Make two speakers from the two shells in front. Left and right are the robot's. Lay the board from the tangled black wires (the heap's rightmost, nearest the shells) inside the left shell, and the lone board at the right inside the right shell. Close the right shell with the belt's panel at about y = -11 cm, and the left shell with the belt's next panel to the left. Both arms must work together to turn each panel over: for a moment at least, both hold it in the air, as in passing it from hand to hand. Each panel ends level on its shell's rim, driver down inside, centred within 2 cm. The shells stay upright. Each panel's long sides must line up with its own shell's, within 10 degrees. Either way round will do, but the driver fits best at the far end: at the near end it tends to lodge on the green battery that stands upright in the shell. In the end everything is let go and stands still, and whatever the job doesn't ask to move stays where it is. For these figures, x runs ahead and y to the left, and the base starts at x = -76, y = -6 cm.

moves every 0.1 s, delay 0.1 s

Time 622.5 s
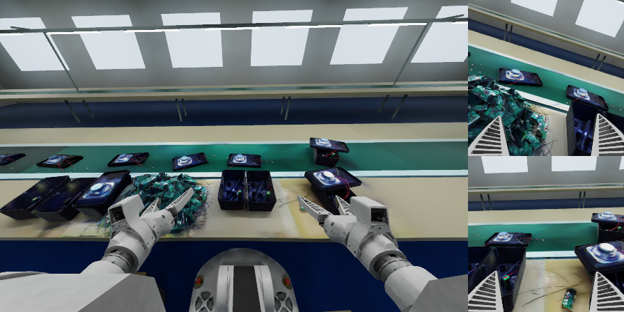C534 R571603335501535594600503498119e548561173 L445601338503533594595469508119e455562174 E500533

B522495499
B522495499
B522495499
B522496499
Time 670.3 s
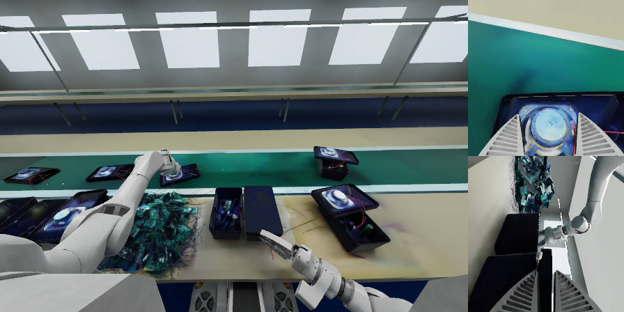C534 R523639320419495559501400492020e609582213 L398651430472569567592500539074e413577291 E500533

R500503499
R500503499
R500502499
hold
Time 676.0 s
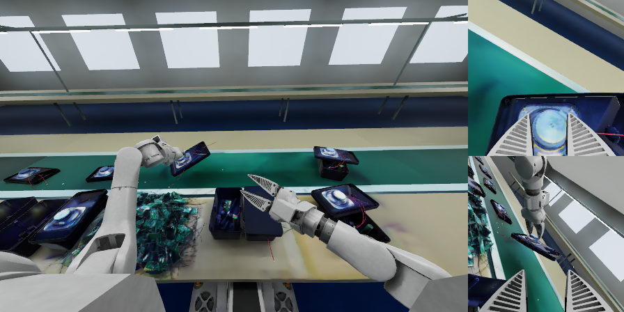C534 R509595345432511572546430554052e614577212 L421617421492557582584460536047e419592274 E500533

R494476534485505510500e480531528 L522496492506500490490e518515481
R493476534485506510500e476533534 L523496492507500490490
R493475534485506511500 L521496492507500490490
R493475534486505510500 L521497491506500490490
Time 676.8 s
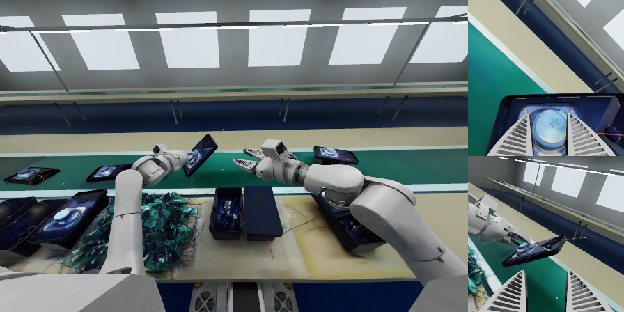C534 R503581370437526573569475568052e593598246 L436612415506542590570433527047e430601259 E500533

R491474533485505511500 L521496491506500490490
R491474533485505511500 L521495492506500490490
R490474532485504511500 L522495492507500490490
R493475533485504510500 L523494491507500490490
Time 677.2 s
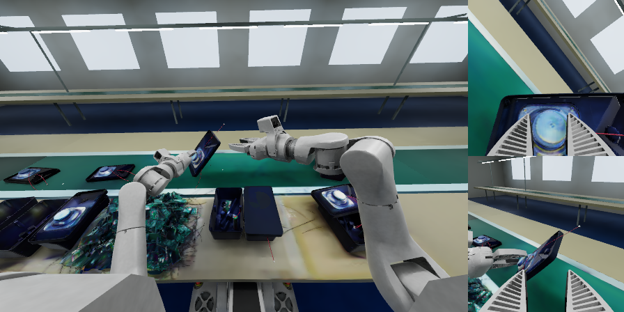C534 R499572382437532570575504566052e575596274 L444610412511532594558421520047e436603250 E500533

R495476536484505510500e500464560 L522496491506500490490
R496475539482506510500e490462558 L521495491506500491490
R490479541484506510500e487465549 L521495491506500491490
R485484538487504508500e489471537 L518495492506500492490
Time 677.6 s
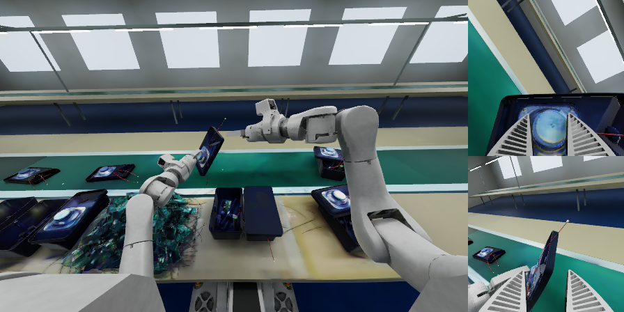C534 R497568393437538567577524559052e574588290 L451607409514523596548414514047e440604245 E500533

R489490523493502505500 L511498495503500495490
R491497516498501502500 L508500496502500497490
R487504513499500501500e510493505 L508498497502500497490e494499494
R488505513e516492505 L508498497502500497490e492499494
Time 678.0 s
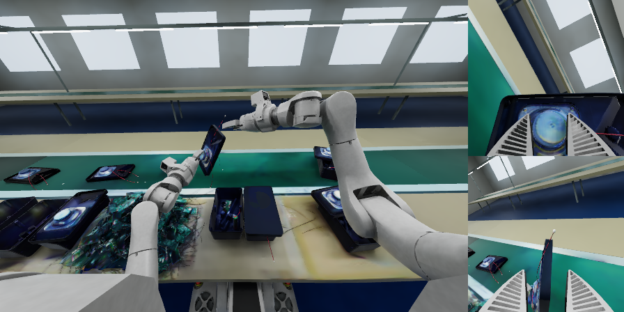C534 R490567402435541565576535554052e572581299 L455606408515517597542410509047e443605241 E500533

R497502515499502501500 L504501497
R497502512 L504501498501501499490
R497502507e511494504 L506499499
R496501504e514493503 L505500499
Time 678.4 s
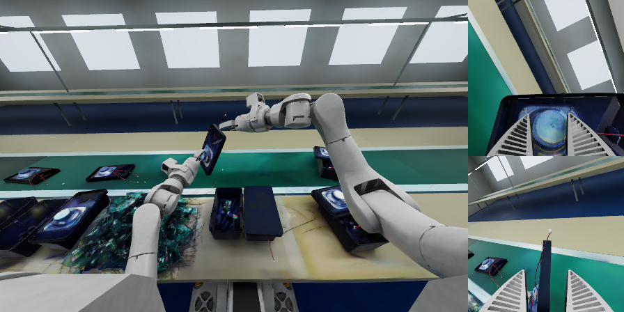C534 R488568406436541565577536553052e574579300 L456606407515516598540409509047e442605239 E500533

R500500506 L505500498501500499490
R498501505 L505499498
R497502505 L505500499e494499498
R497502505e506495503 L504500499501501499490e492499499
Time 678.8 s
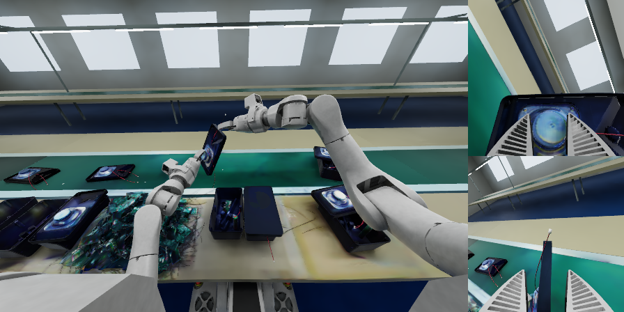C534 R487569408436541565577536553052e577578300 L456605407515515598539408508047e442605239 E500533

R496501504e507495503 L503501499
R501499504 L503501499
R500498501 L502500499
hold
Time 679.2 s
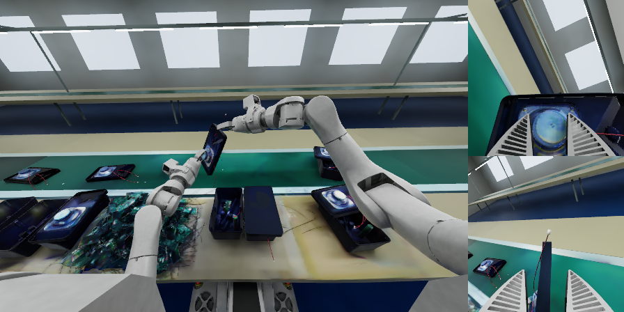C534 R486570409436541565577536553052e578577301 L457606407516514598539408507047e440604239 E500533

hold
hold
hold
hold
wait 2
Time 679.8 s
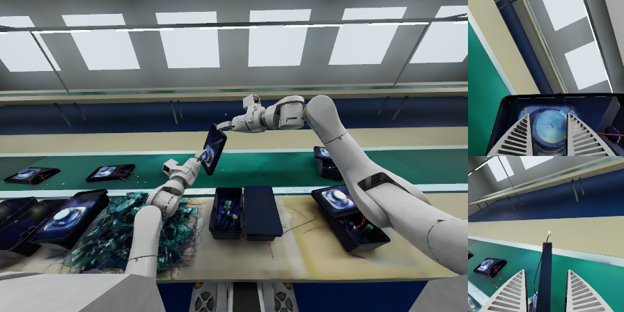C534 R486570409436541565577536553052e578577301 L457606407516514598539408507047e440604238 E500533

R499501501
R497502503
R494504507
R491504509
R493502507500501500500
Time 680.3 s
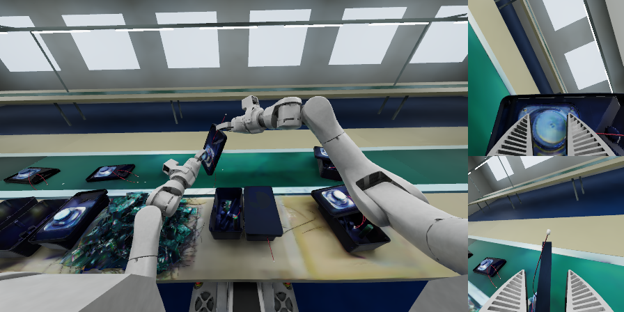C534 R484572411436541565577536553052e578577301 L457606407516514598539408507047e440604238 E500533

R494501506
R494502506
R494502506
R495501506
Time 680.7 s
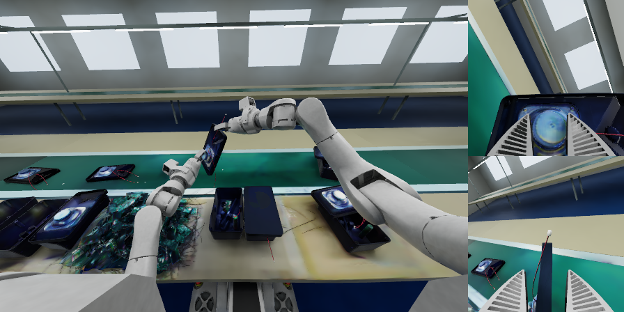C534 R482573413437541565577536552052e575577302 L457606407516514598539408507047e440604238 E500533

R496500505500501500500
R496500504
R495501504
R496502505
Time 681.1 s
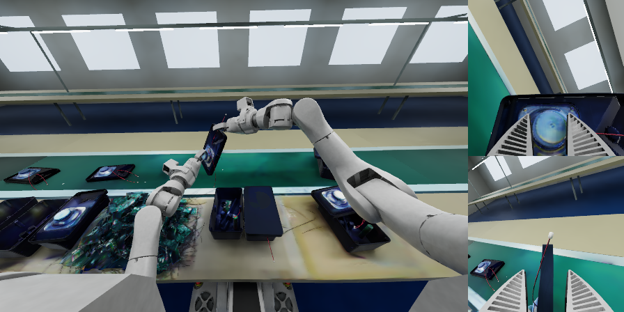C534 R480574415437542566578537551052e574576303 L457606407516514598539408507047e440604238 E500533

R498500503501501500460
R499499501501501500460
R499499500501500500466
R499500499500500500480
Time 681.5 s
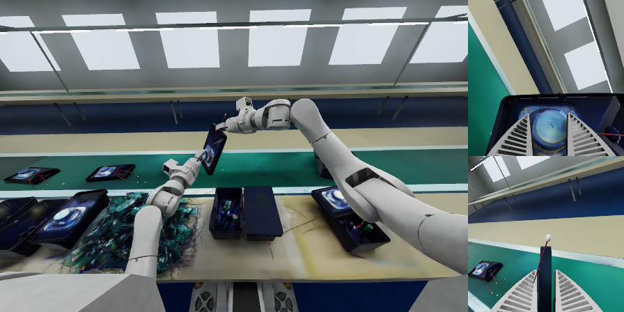C534 R480574416438541567578536551020e573576303 L457605407516514598539408507047e440604238 E500533

R499500499500500500480
R499501499500500500480
hold
hold
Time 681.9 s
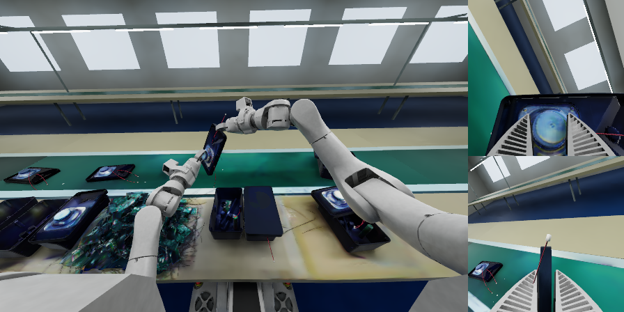C534 R480574416438541567578536551020e573576303 L457606407516514598538408507047e440604238 E500533

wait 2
L500500500500500500528
L500500500500500500528
L500500500500500500526
L500500500500500500505
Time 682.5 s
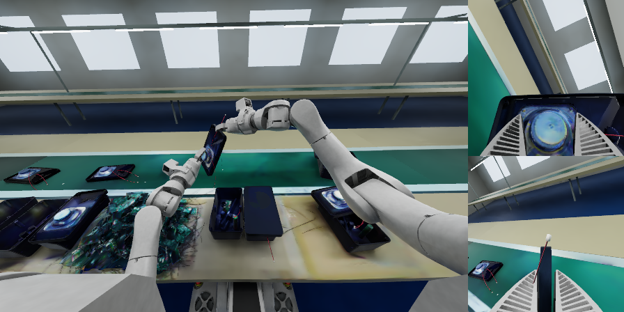C534 R479574415438541566578536551020e573576303 L457606407516514598538408507072e440604238 E500533

hold
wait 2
L499498491
L497497481
R500499496502499498490 L494498470500501502500
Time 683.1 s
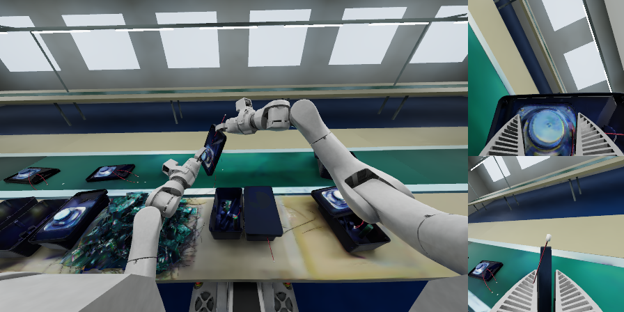C534 R479574415438541566578536551020e573576303 L457604405516513598538408506072e440604236 E500533

R500500491503498496490 L490499464500502503500
R502502491503498495490 L492500468500502503500
R504504483506496491490 L491502470501505507500
R504505474510494487490 L489501470502508511500
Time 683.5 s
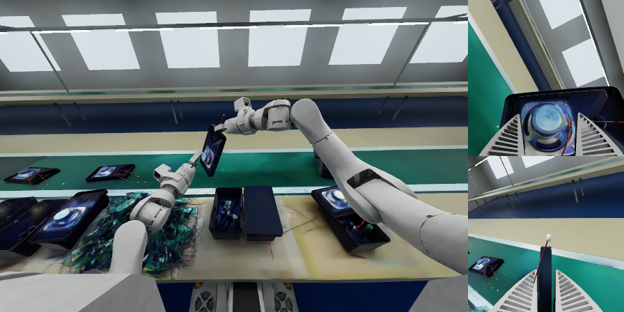C534 R479573411438542566578528556020e576577302 L454603392519513597543410503072e434601224 E500533

R504506469511493485490 L486503471503511515500
R504506469511493485490 L488504473503512516500
R505505470512493485490 L487505474503512517500
R505505470512493485490 L487507475503512517500
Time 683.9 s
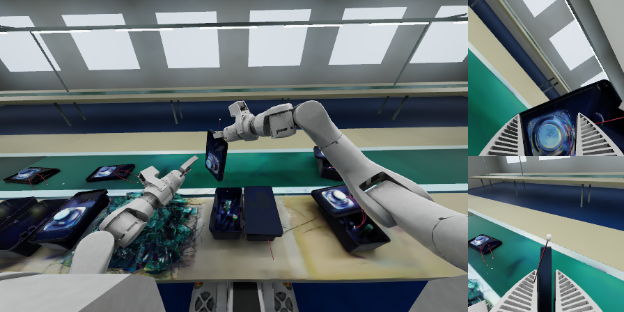C534 R478575399439544566575506566020e581577300 L449602382530511595558419491072e423595217 E500533

R505505469511493485490 L486508475503512517500
R505504470511493485490e525486501 L485508475503512517500
R506501472512493485490e527482503 L485508475503512517500
R507497474513494486490 L485508475503512517500
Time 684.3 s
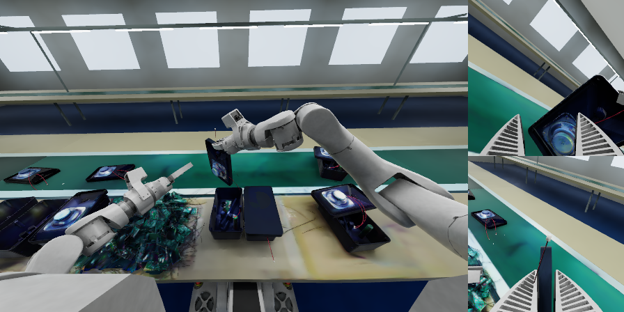C534 R479578384441547566564478573020e589574299 L444602372545514588573437473072e407584212 E500533

R506498474513494486490 L484506475503511517500
R505503473513493486490e519484501 L483504476503511516500
R505504474514493488490e524483498 L484504476504512516500
R507501477516494489490 L484504476504512517500
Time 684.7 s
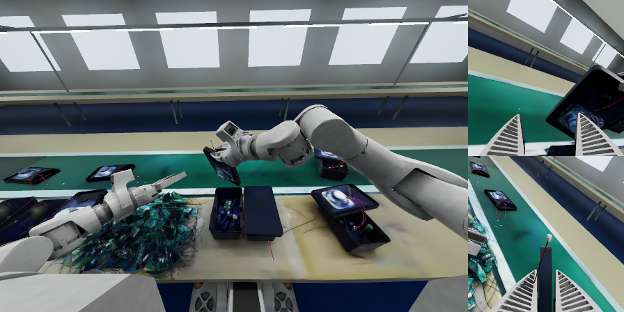C534 R479581372442548566551458575020e595570299 L439603363555520581578453459072e399575210 E500533

R507503477516494490490 L484504476504511517500
R506509474516494490490e522492489 L484504476504511517500
R507513475516494492490e527491484 L484504477504511516500
R506508478517494494490 L485503478504511515500
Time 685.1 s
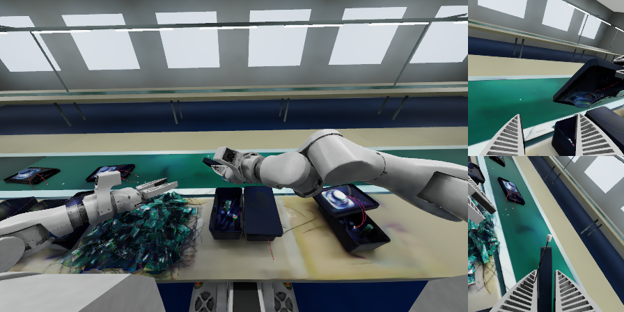C534 R480586360442542570536436568020e604568295 L434604353562528573578474443072e392565208 E500533

R507512478518494494490 L489503484503508511500
R506516476518493495490 L492502490502505508500
R506515477518493496490 L494501495501502504500
R506514480518493496490 L496501499
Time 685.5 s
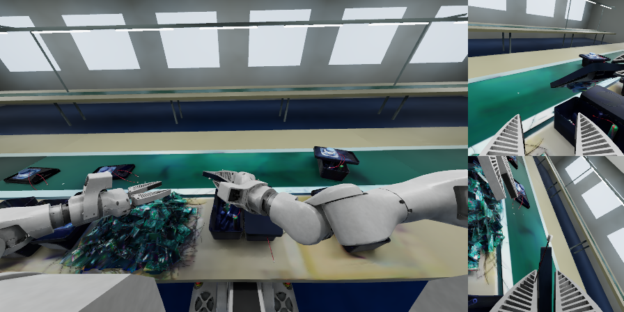C534 R481594348438530572524419554020e614566285 L430605348565534568575486435072e390560208 E500533

R506515481519493496490 L497501500
R506515482519493496490 L498500500
R505516481519493496490 L498500500
R504517479519493496490 L498500500
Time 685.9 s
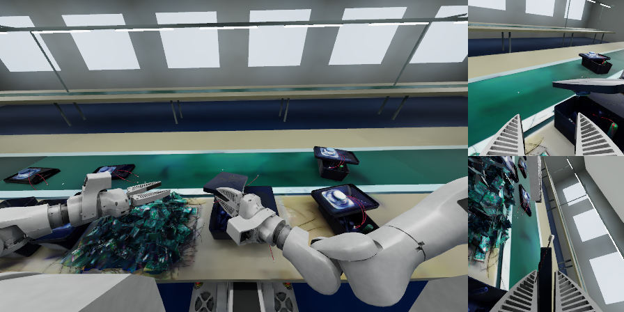C534 R484604337431516570512406533020e620562280 L430605347565534568575487435072e390559208 E500533

R503519477519492496490
R503520475519492496490
R502523476517493496490e498515486
R502525477515493496490e498518482
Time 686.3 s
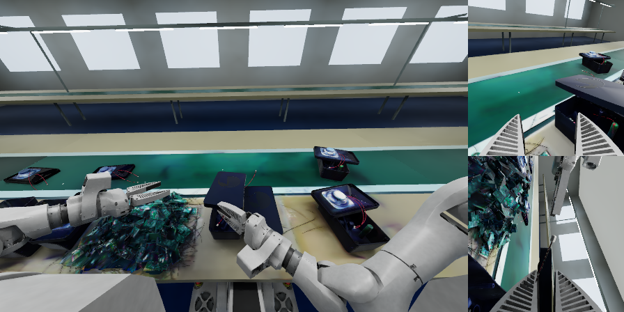C534 R485611329425504566504401511020e619564279 L430605348565534568575487435072e390559207 E500533

R505532480511495497490
R504529486508497498490
R500518490505498499490
R498513494503499500490e499513484
